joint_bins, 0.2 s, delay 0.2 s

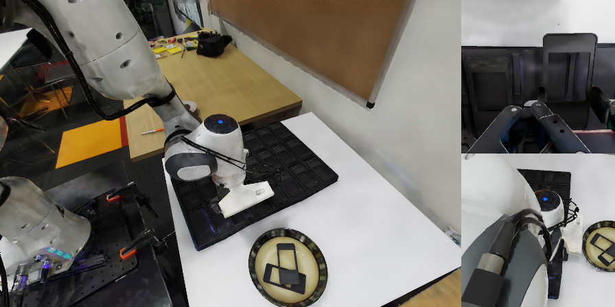R joints -19 30 0 -137 2 167 -105, 453 -158 70, 0 0 -100, -99 11 0, 51. Camera 304 -496 696, 31 63 -71, 85 -52 -10

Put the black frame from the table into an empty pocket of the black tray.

127 128 128 128 127 128 128 103
